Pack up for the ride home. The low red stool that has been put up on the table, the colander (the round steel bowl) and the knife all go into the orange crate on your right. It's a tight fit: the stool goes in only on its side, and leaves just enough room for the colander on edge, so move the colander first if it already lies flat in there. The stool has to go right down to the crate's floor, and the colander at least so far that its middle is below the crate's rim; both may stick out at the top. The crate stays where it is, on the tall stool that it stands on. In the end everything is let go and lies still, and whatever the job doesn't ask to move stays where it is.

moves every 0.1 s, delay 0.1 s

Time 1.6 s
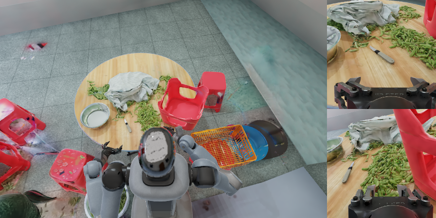C557 R487804405442555560580524555046e596785302 L410807376522558578596499474103e426771232

R433508515497495495500
R432510512496495494500
R434512511495497493500
R436513510496497492500
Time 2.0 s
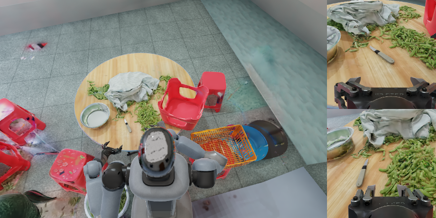C557 R459808409443563553579522558046e581786333 L410807376522558578596499474103e426771232

R438515508495497491500e443486556
R449514507496498492500e449484545
R458511508497499493500
R472511505497500495500
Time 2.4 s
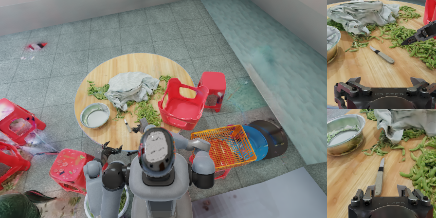C557 R435813411449572547578517560046e560782353 L410807376522558578596499474103e426771232

R480507503498500497500e482485520
R493505502e495486517
R499499504
hold
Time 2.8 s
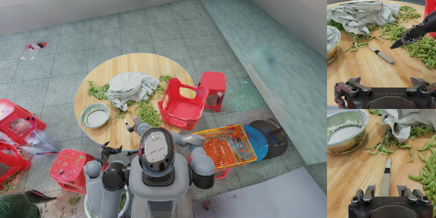C557 R428815412451575545579515559046e551778359 L410807376522558578596499474103e426771232

hold
R498509503
R496517506
R493524509500499499500e499487513
R490527511e496483517
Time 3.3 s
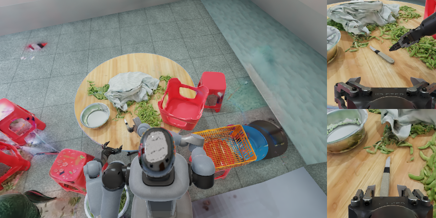C557 R427819413451575545579516560046e551777360 L410807376522558578596499474103e426771232

R491523515
R491522514
R491518511e490487512
R492515510e492483515
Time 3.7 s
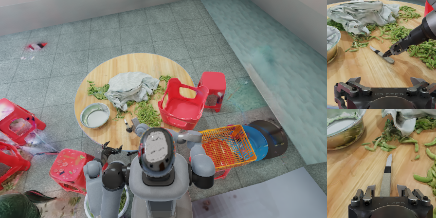C557 R422829417451575544578516560046e548773364 L410807376522558578596499474103e426771232

R496507508
R499503503
hold
hold
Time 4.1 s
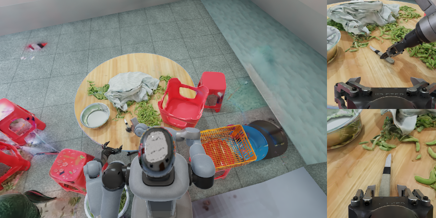C557 R421832419452575545579515560046e546770367 L410807376522558578596499474103e426771232

hold
R500499500500500500460
R500499500500500500460
R500500500500500500466
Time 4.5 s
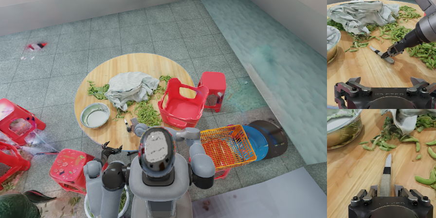C557 R421832419452575545579515560030e546769367 L410807376522558578596499474103e426771232

R500500500500500500477
R500500500500500500477
R500500500500500500477
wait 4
R500491500 L500500500500500500460
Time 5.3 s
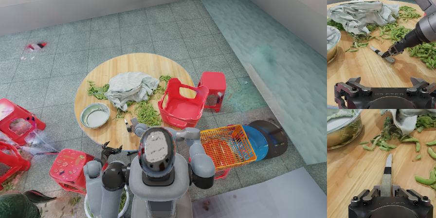C557 R421832419452575545579515560024e546769367 L410807376522558578596499474103e426771232

R500482500 L500500500500500500460
R501463500 L500500500500500500460e484487493
R505452499e510474518 L500500500500500500469e479482492
R516453495e523471518 L501502498499501500481
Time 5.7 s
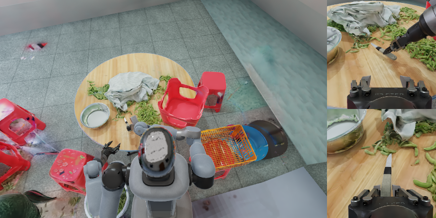C557 R422822418452576544579515560024e548767369 L410807376521558579597499474058e423769231

R528462492501500501490 L501500500500500500491
R545482481499501502490 Le482484494
R556492476499501503490e562491490 Le477479493
R564502471498501503490e569490483 L501502498
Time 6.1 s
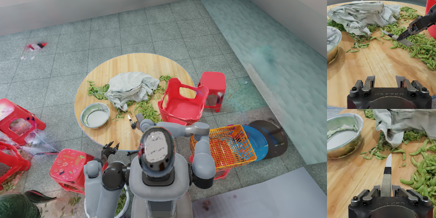C557 R436811415451575545580517558024e563760371 L410807376521558579597500474045e419765230

R565502470498500502490
R564502470498500502490 L494498503500502503500e472483500
R564504469498501502490 L489497506500505506500e459479504
R566505470497501502490 L478496509498510512500
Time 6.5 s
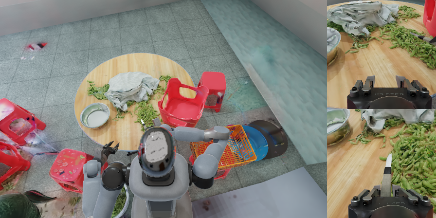C557 R464812405450575544580521556024e591755360 L409806377522559578596502471045e411761230

R566505469497501503490 L469494513498513515500
R566504471498502502490 L463492516499514517500
R566506470497501502490 L463493516498514518500
R567505472498501502490 L464494517498514518500e449465527
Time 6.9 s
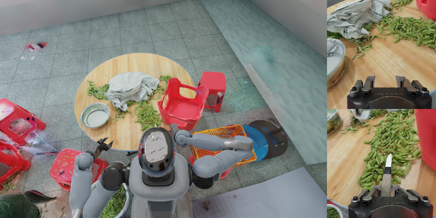C557 R492814394448574542580526554024e616744339 L397804381523566571586521453045e391754237

R569507473498502501490 L465494518499515518500e454465528
R568509473497502500490 L464498516498515518500
R569510476497502499490 L465498518498515518500
R570512479 L465499519499515518500
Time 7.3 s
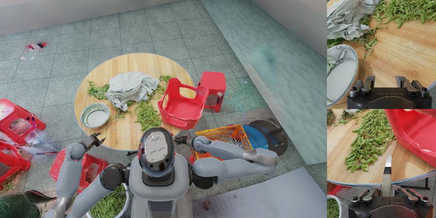C557 R519816385447574541580529552024e631725312 L382802387519574564564540435045e374743248

R572515481498500498490 L466500520499515517500
R573520484497500496490 L466503520498515517500
R574521488498500494490 L467503521499515517500
R572525493498498492490 L468506521499515517500
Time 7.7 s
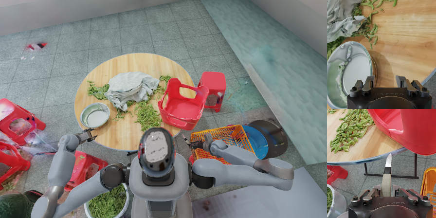C557 R547821378449577538580528552024e632709295 L367802394512580559535552422045e364734260

R570529497498498491490e499487500 L468508521498515517500
R558529504499497490490e500497508 L471509521498514515500
R548528506499496490490 L474511520499513513500
R530520507500497493490 L483510515499510509500
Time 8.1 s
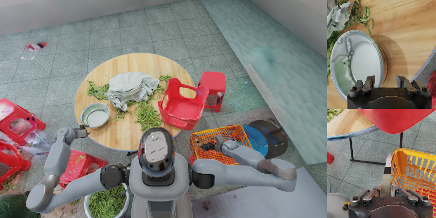C557 R572832378457583535581518556024e632705293 L352804401502584554504554416045e359728270

R522514506500499494490 L491508510499507506500
R510507503500499497490 L500504507500504502500
R504502501 L506503505
L508502504
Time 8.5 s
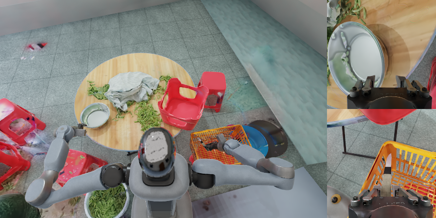C557 R579837380461586534580513558024e632708295 L346806404498585553493553415045e357726275

L508501504
L508501504
L508501504
L505501503
L503501502
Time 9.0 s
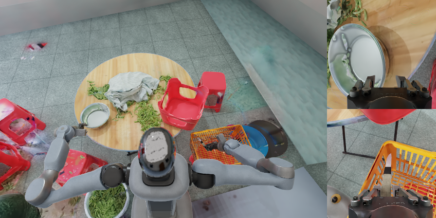C557 R579837380461586534580513558024e632708295 L348807404500585553493553416045e357725276

L502500501
hold
hold
R500509500
R500518500
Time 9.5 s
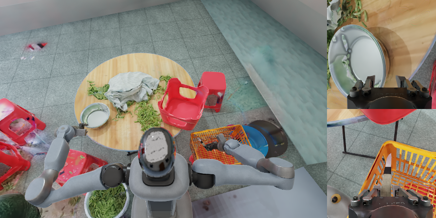C557 R579837380461586534580513558024e632709296 L348807405500585553493553416045e357725276

R499536498
R501549498
R501558497
R503561497
